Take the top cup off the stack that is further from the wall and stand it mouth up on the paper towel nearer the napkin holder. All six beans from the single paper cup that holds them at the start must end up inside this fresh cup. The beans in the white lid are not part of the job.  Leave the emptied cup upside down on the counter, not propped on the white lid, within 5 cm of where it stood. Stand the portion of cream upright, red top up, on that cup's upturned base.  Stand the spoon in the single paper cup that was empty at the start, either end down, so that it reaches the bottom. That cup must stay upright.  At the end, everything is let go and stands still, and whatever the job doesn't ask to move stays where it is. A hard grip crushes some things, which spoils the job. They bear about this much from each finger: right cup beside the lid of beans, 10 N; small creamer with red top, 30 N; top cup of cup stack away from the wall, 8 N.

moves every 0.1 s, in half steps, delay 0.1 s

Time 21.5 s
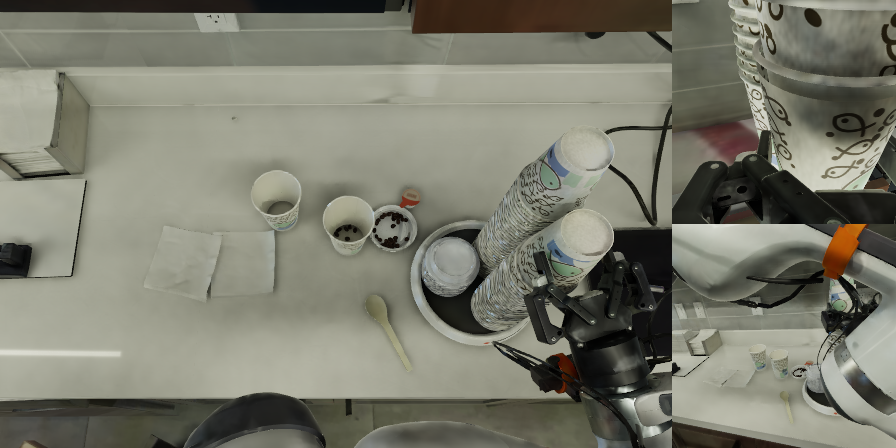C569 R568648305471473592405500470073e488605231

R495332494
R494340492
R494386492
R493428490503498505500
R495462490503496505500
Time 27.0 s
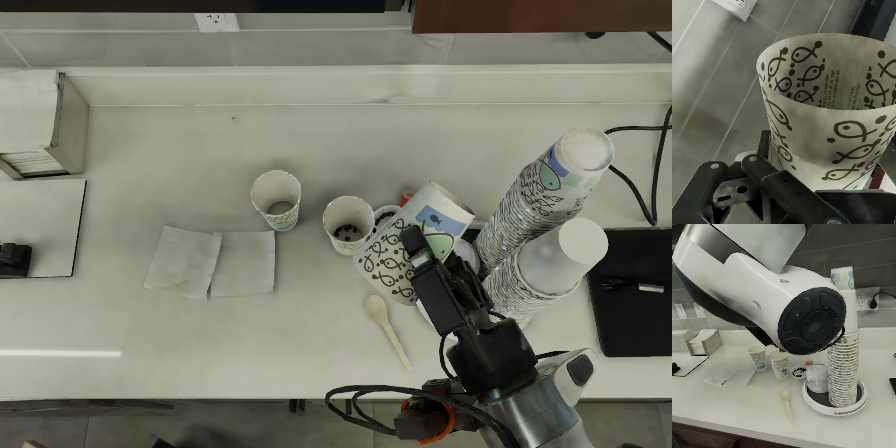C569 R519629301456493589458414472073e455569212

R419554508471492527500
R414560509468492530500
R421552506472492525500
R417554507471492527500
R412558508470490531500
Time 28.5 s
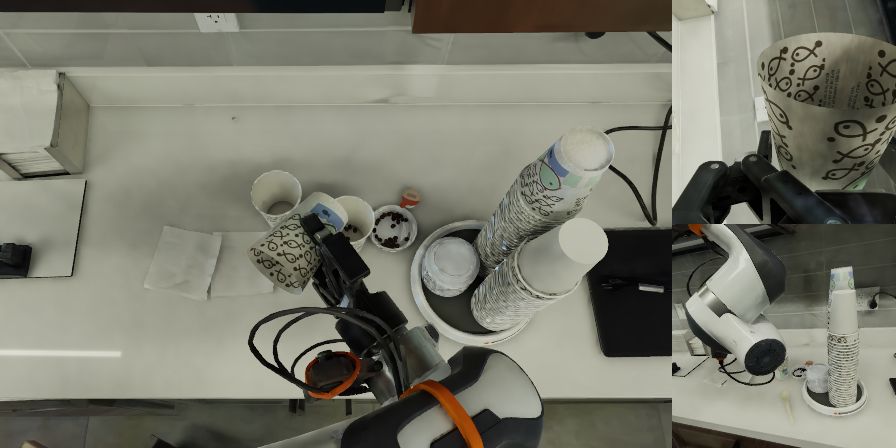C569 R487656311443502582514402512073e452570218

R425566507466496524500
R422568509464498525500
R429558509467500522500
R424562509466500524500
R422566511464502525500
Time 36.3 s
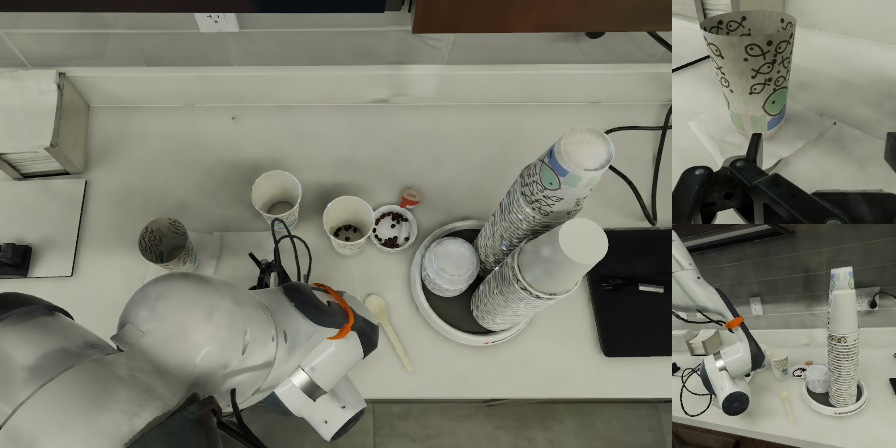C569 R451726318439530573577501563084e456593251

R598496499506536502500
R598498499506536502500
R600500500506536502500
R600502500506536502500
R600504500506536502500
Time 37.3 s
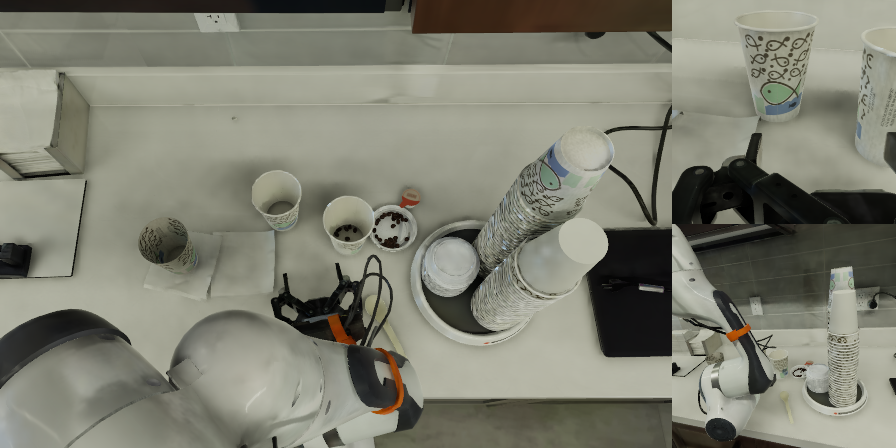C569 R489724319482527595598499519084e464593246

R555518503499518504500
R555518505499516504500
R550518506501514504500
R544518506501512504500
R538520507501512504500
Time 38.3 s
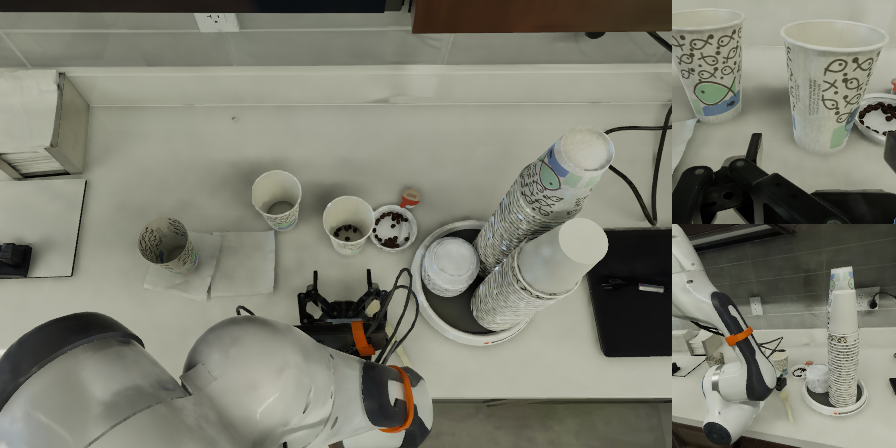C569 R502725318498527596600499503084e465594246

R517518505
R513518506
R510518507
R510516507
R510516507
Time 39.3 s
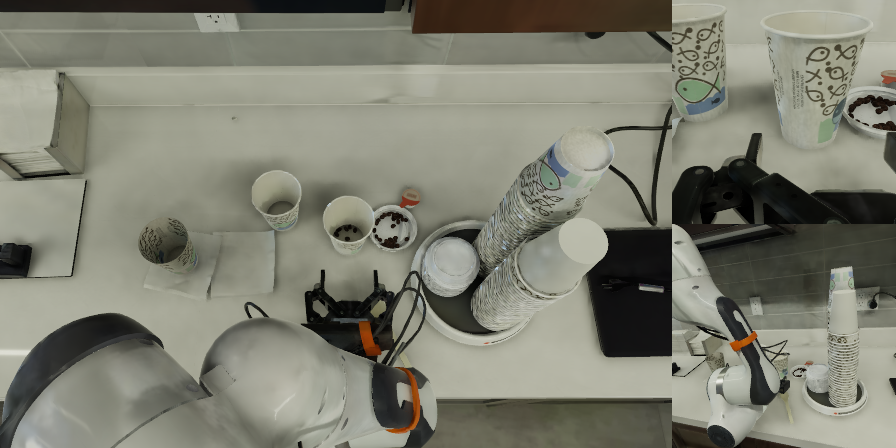C569 R505727319500526597600501500084e468596246

R498496499
R499496498
R499496498
R499496498
R499496498
R499496498
R499496498
R499496498
R498494514
R498492529
R498492549
R498494566
R499496575
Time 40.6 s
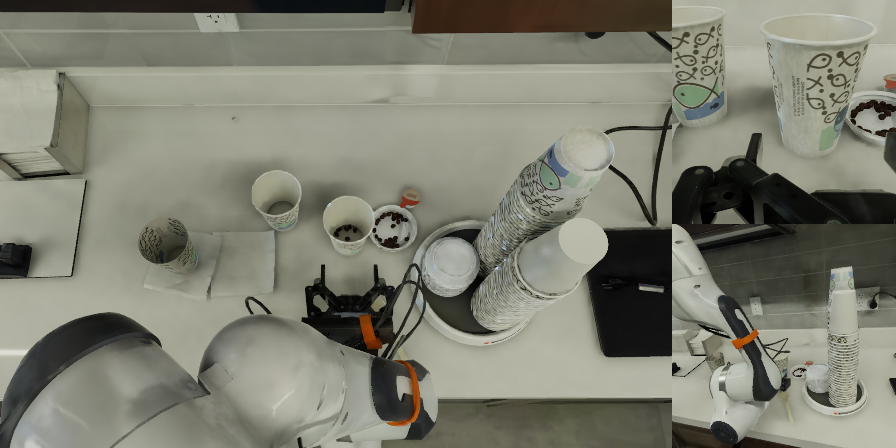C569 R505727321499526597600501501084e468596246

R499500577
R497500574
R498502570
R499496554
R501490540
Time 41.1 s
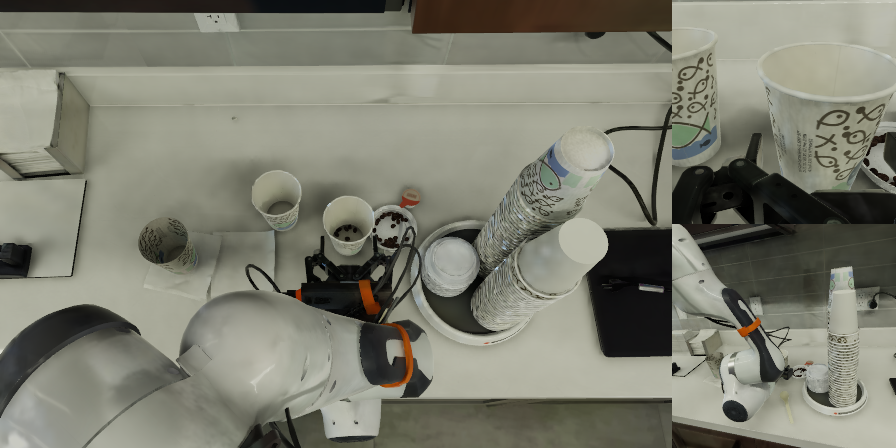C569 R505724334499526597600500501084e465596248

R501488525
R501486517
R499486510
R497486510
R494490507
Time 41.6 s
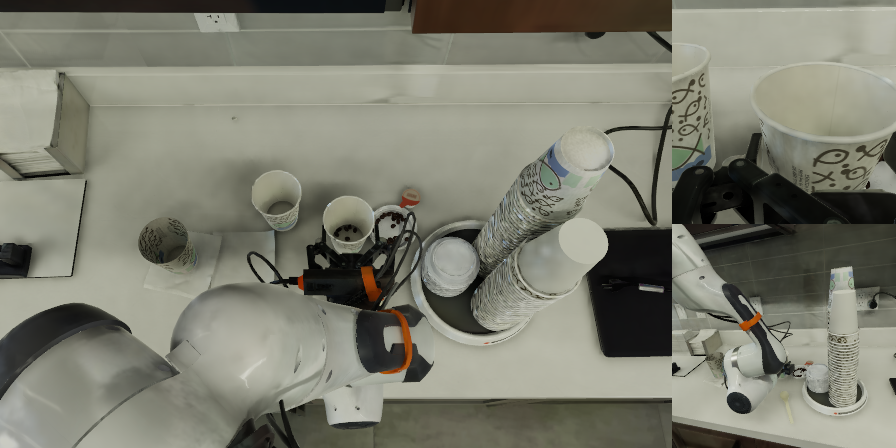C569 R506721338499526597600500501084e464596248

R492494506
R490498505
R491500504
R491500504
R493500502
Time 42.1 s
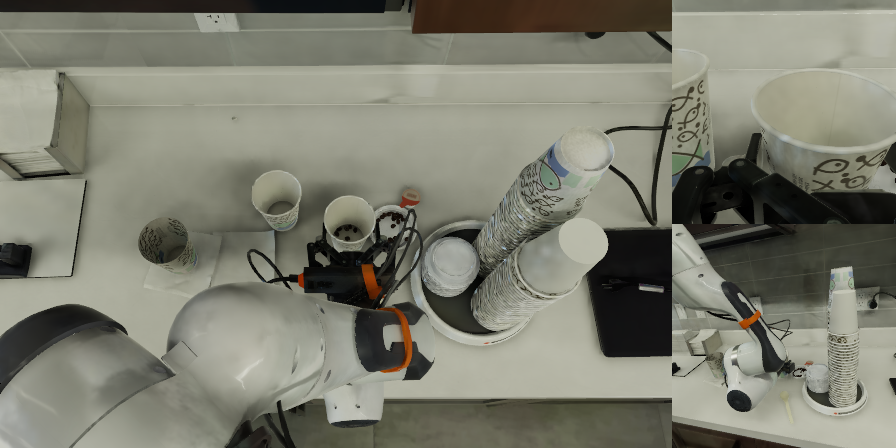C569 R506720339499526596600500501084e464595248

R496500501500502500492
R498500499500502500492
R499498498500500500494
hold
hold
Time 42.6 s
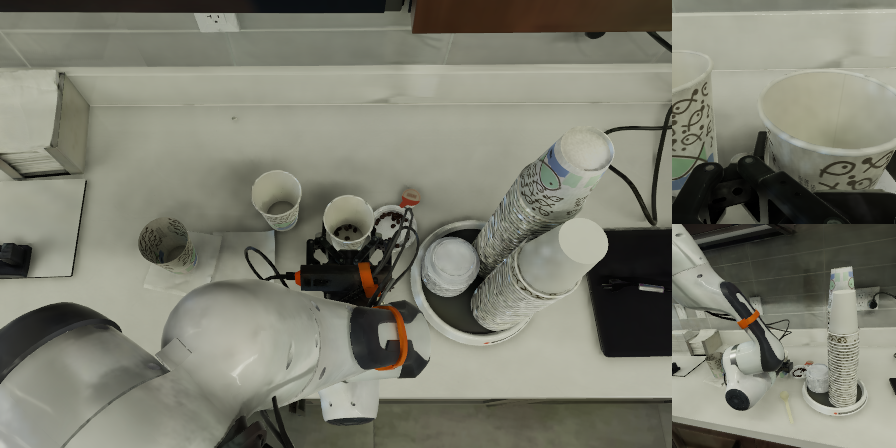C569 R505720339499526596600501500077e463595248

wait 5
R501476498
R499450498
R480420482502494486500
R459398467501490475500
R436402448502484463500
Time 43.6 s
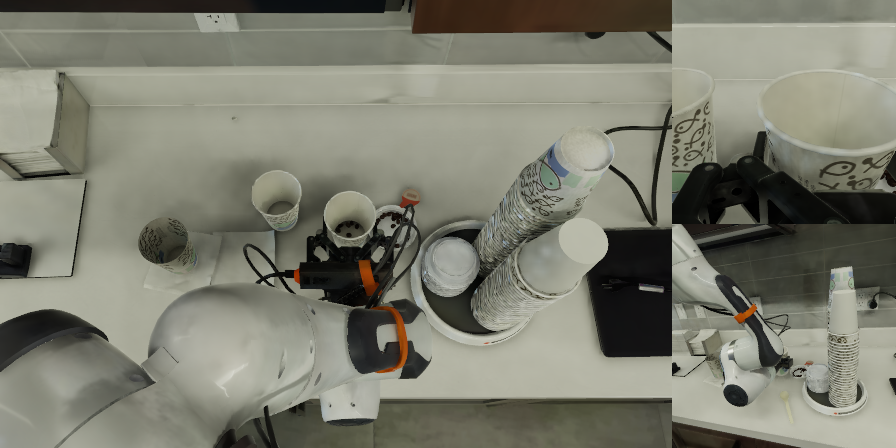C569 R505714339500525597600498500077e461591245

R421412434503480455500
R414428431504478451500
R413438433504478449500
R431452451505482460500
R431452459507480460500
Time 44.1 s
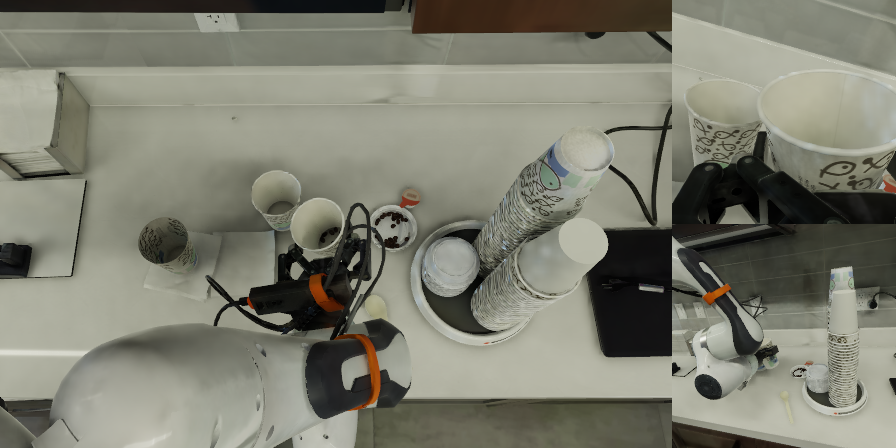C569 R493701329497525597595472510077e453578234

R425450466508478457500
R415450476510478451500
R409450484513476448500
R404452499514476446500
R403456512514478446500
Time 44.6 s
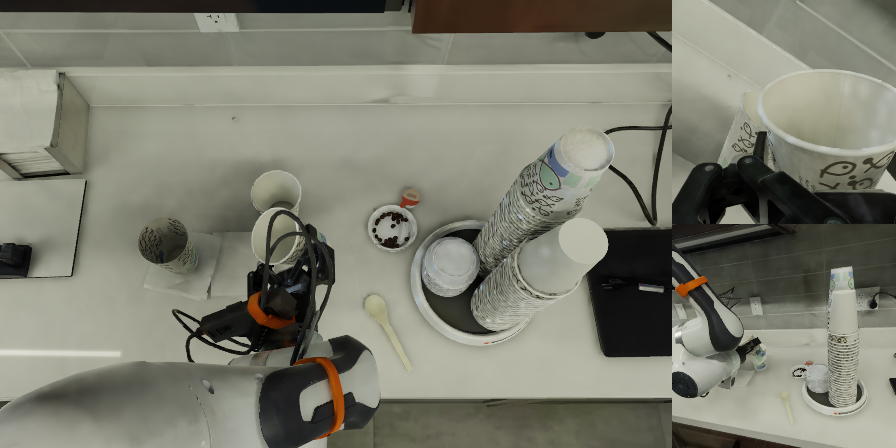C569 R481695324493524597584449519077e447572227

R405462527516480446500
R408470538515482448500
R432478532512488460500
R437484538511490462500
R438486542510490459500
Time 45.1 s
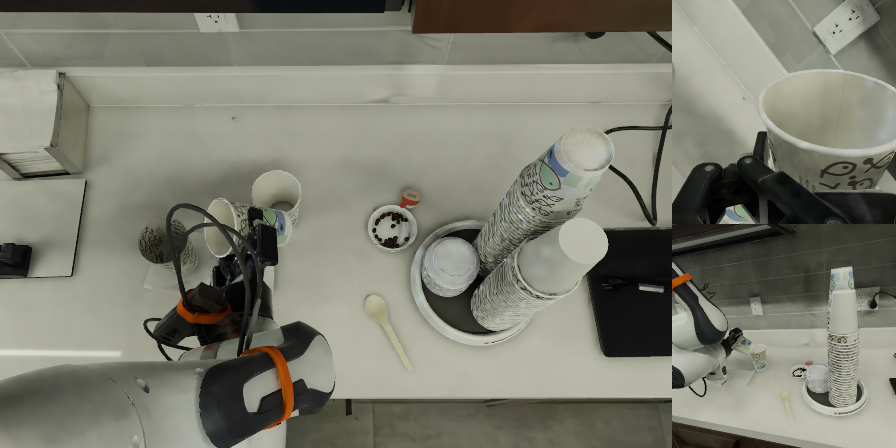C569 R462689327486520597559423525077e441569223

R447488541508490465500
R443496538509490463500
R451500534509492463500
R457504533508494465500
R467508528506496473500
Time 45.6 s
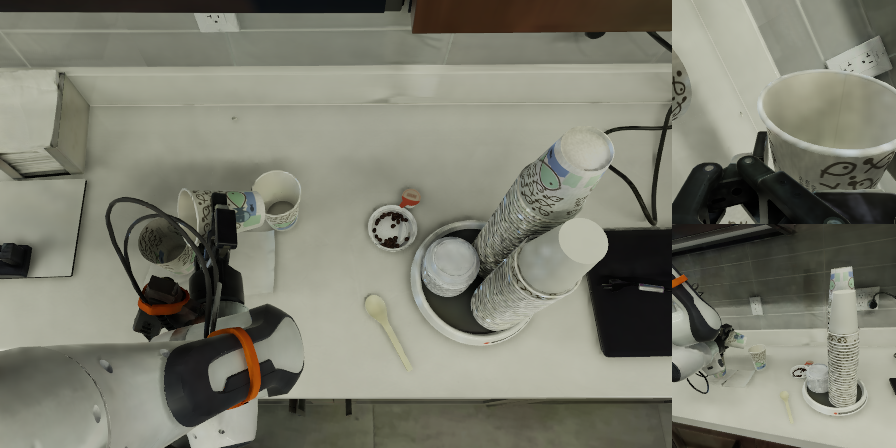C569 R450688332483518597540411524077e438568224

R475516520505496476500
R481522515504498478500
R484526512504498480500
R484524512503498482500
R483522514505498483500
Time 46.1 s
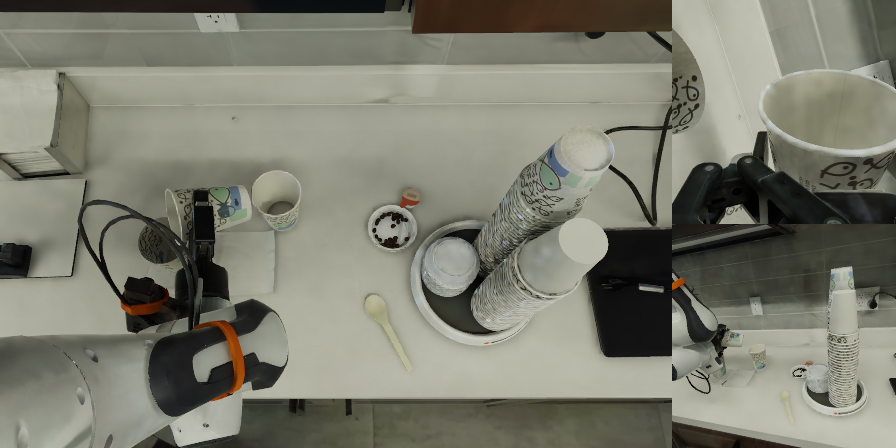C569 R445689333483519597527407523077e437569226

R485520515504498485500
R485518515506498485500
R487516515506500487500
R492512514505500491500
R494508513506500493500
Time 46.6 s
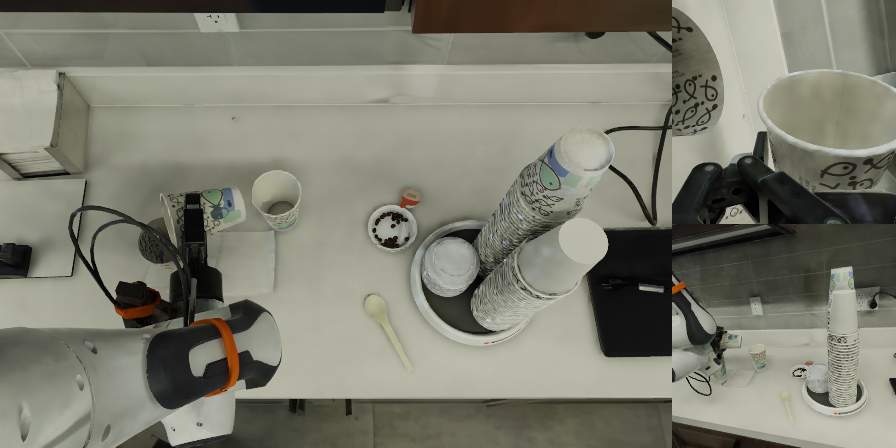C569 R442692333482520596520405523077e436570228

R498504514506500495500
R500504515506500495500
R500504515505502497500
R500504515505502497500
R501504513
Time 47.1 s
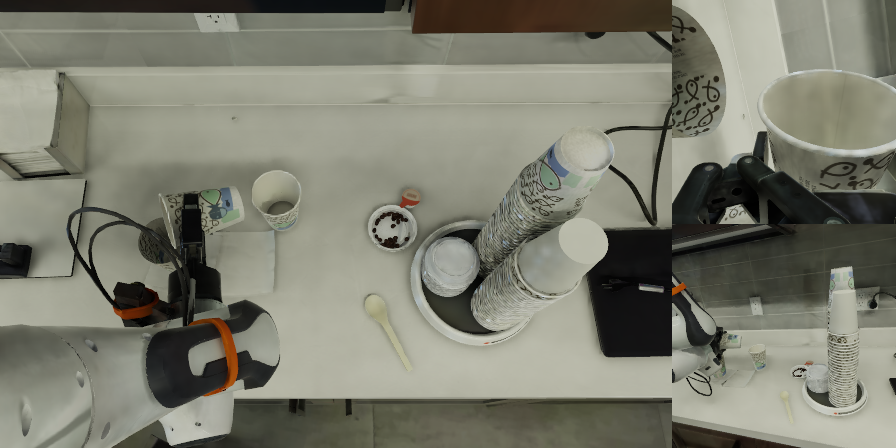C569 R442692333482519597519404523077e436570228

R499506510
R502504509
R502502509
R501498504
hold
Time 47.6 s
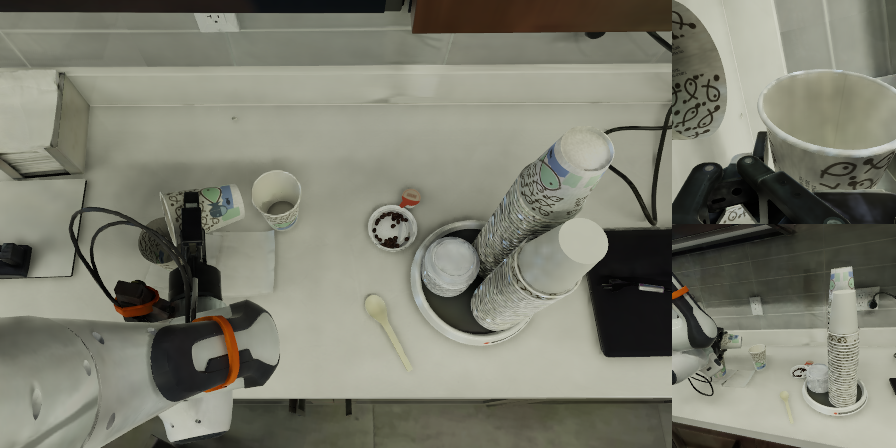C569 R442693335483518597518404521077e437571230

hold
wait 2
R495498496501498490500
R490498497504496480500
R483498495506494466500
R477496493506492456500
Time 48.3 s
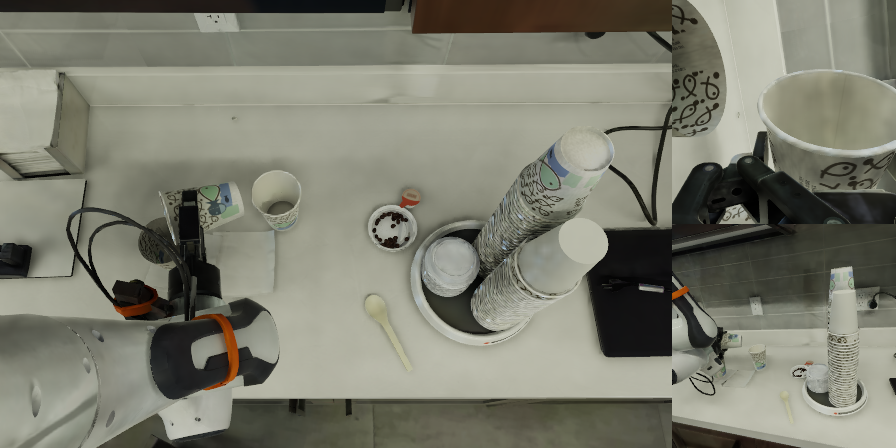C569 R442693335483518597512403520077e436571231

R472496490509490448500
R470496487509490446500
R473492486509490446500
R475488485510490445500
R476484483510490445500
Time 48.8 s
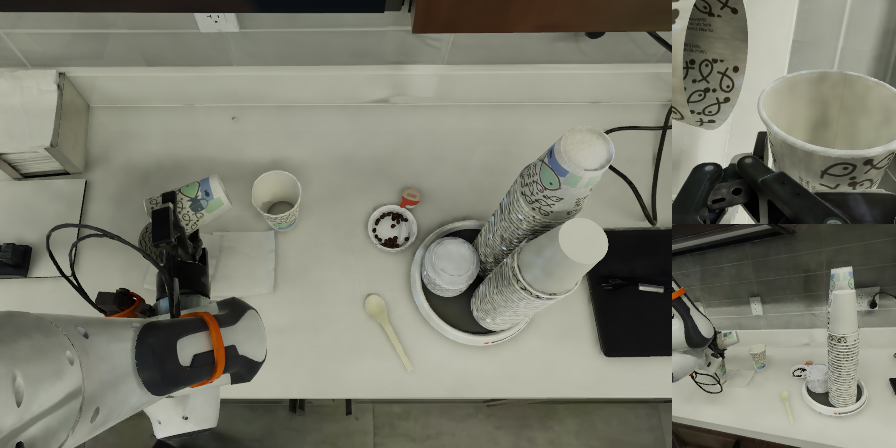C569 R437693335483518597479403514077e435571231

R478482481510490445500
R476482481510490445500
R479482479510492445500
R479482479510492445500
R477484479508490444500
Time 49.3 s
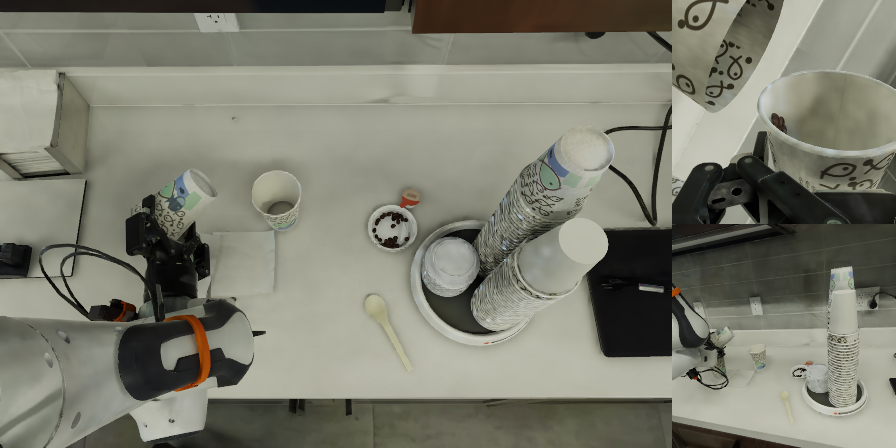C569 R433692334483517597446416505077e433570230

R478486477508490444500
R479486477508490444500
R481488478508490444500
R483488479508490442500
R487480480508492442500
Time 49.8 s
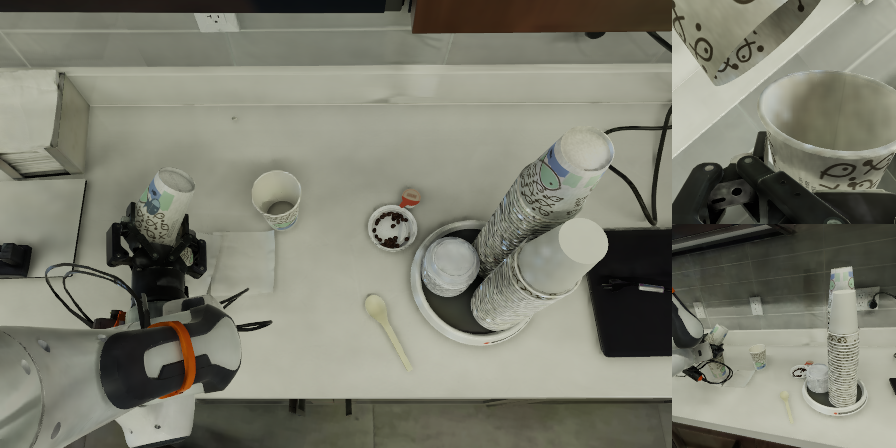C569 R429692333483517597421439496077e431569228

R491472481508492442500
R510474457506494452500
R530480434503496461500
R539486424500498471500
R555496418498500479500
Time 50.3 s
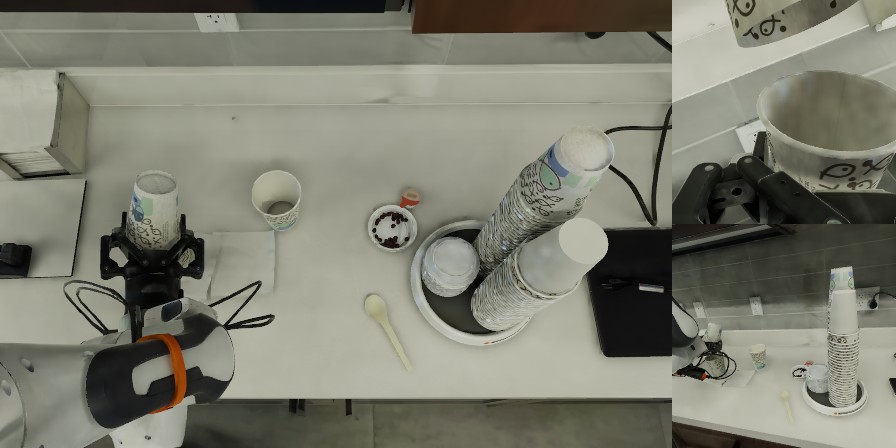C569 R428690330484517597407465491077e431567224

R566502421497500482500
R576508424498500485500
R558504442499498489500
R562506460499498489500
R567508476501498490500
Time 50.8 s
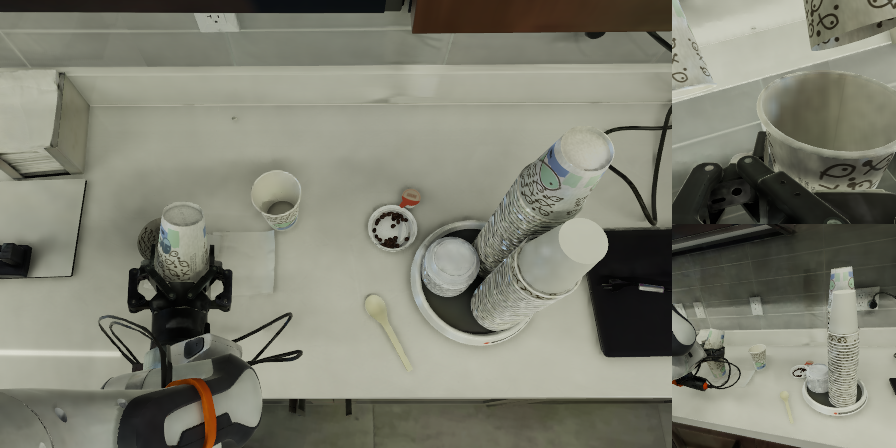C569 R440693318489521597404474494077e434566218

R580514483499498489500
R570516489500498492500
R573524498498498491500
R577530506498496491500
R587536510497496489500
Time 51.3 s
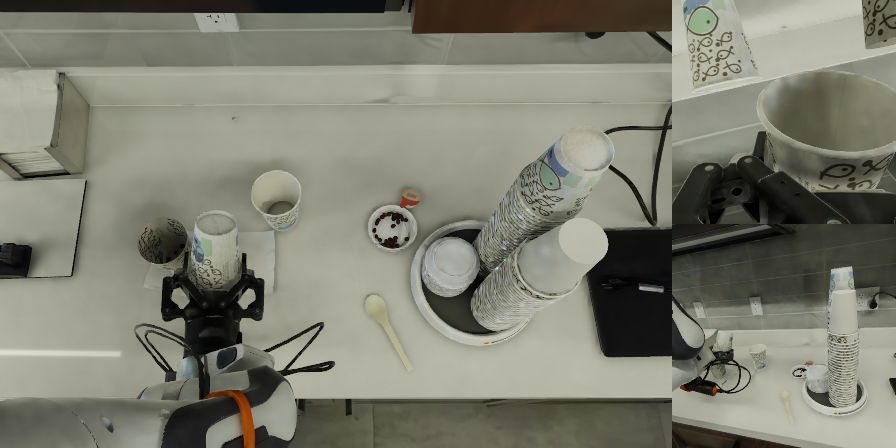C569 R453694315492523597402479496077e437567219

R572532508498496491500
R576534510496496491500
R578536512496496491500
R588536513496496491500
R572530510498496491500
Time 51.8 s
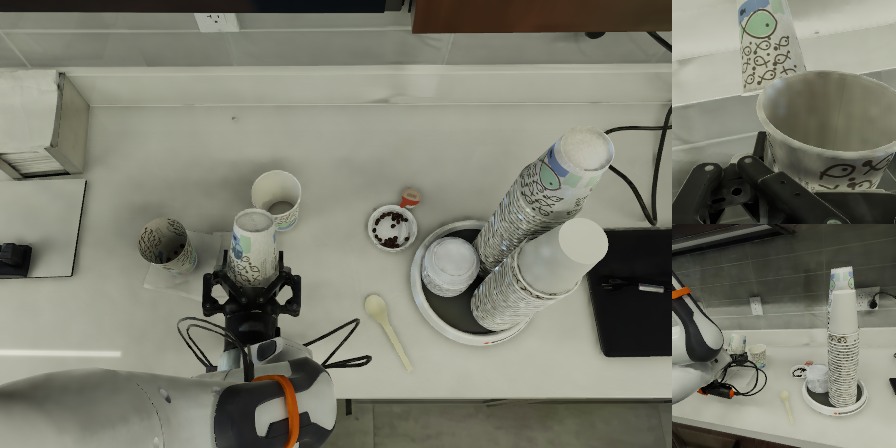C569 R468699318494525597401485498077e443571227

R573534515498496491500
R575536520496496491500
R585538524496496491500e520540560
R570532518496496493500e514536552
R564532529496496493500
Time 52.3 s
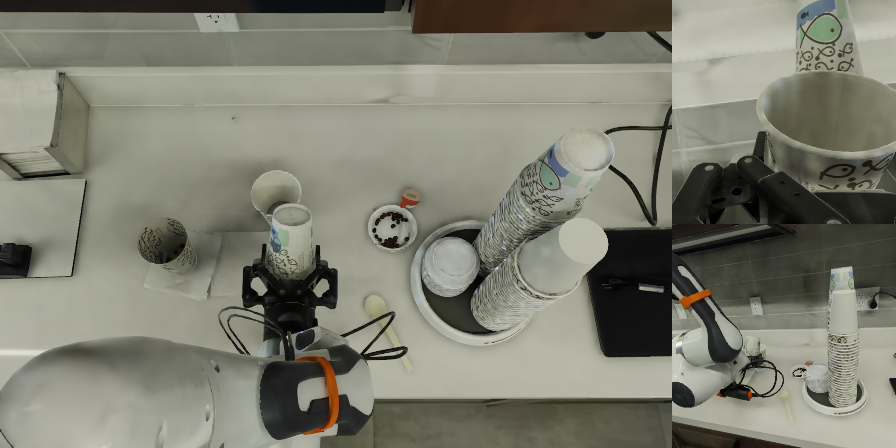C569 R483704322498526597400490500077e447575234

R558534544493494494500
R562532558493494494500
R551530548493496496500
R548534556491498495500e491544560
R546536563491498495500e484548564
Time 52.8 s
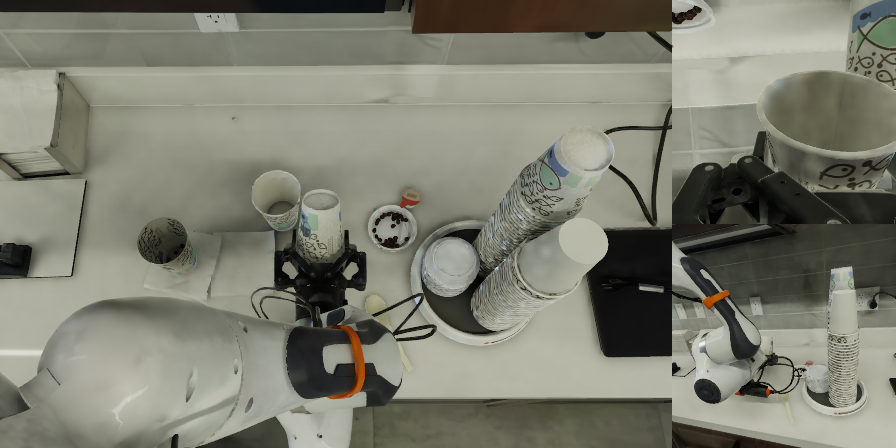C569 R493707330499526596400496500077e449582243

R549538575492500493500
R539534559491500495500
R534552547493500496500
R534568535492502498500
R529572521494502498500e489566561
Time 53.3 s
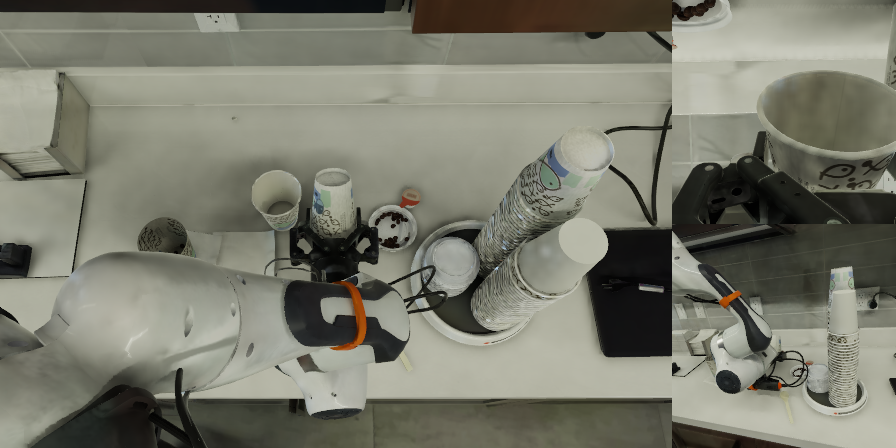C569 R498711341499528596400499499077e447589251

R521570512494502500500e485564558
R512556508
R509542505
R512528503
R515518500e483528524
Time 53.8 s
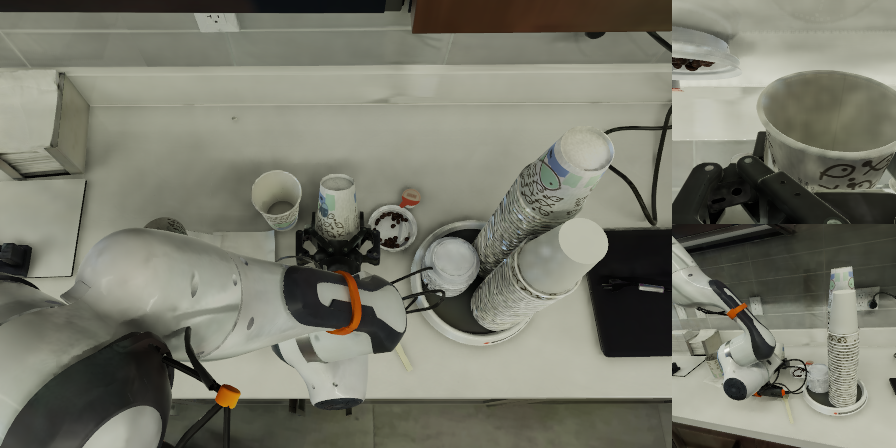C569 R500722343500531595400500500077e445597259

R516514496e479526523
R512516493498500501500
R507518490493498502500
R507518483489500501500
R510518480489500501500e476510512
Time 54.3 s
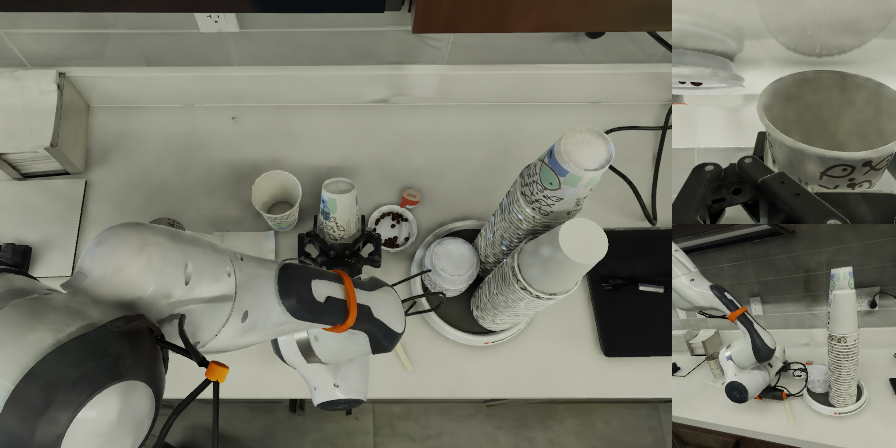C569 R500725343500532595400500500077e443600262

R509518478487500501500e474508511
R506516479487500501500
R504518478487500502500
R503522476485500502500
R503522474487500502500
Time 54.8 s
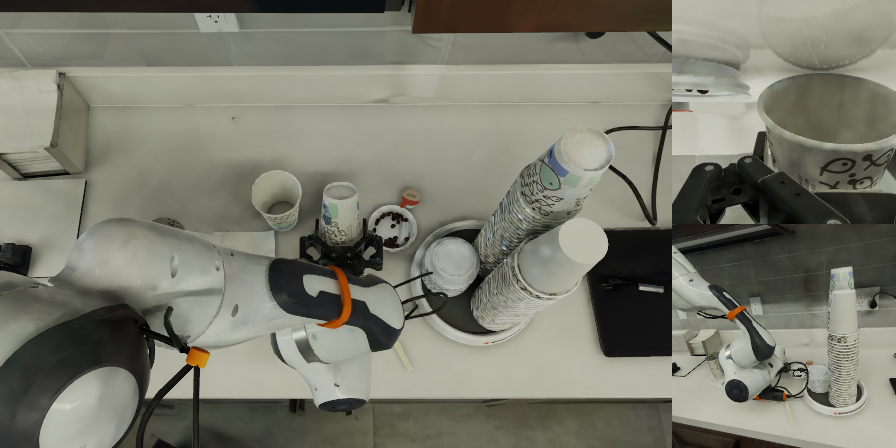C569 R501726342500535594400501500077e440601263

R503524474485500502500e478510510
R501524473485498502500e476510510
R502522478487498502500
R501518484489498501500
R503514484491498502500
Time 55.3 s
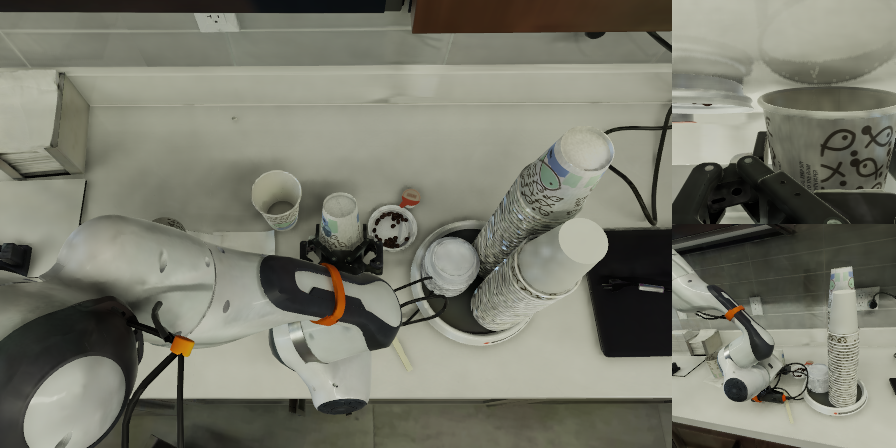C569 R501728340501539592400501501077e437602264

R504510485491500502500
R506508487493500502500
R506506487493500502500
R503506488493498502500
R500504492
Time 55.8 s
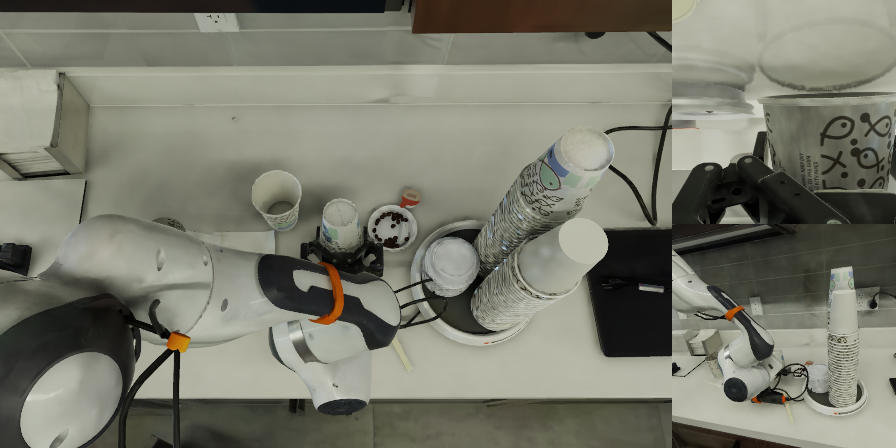C569 R502729339501541591400500501077e437603265

R499504496
hold
hold
hold
hold
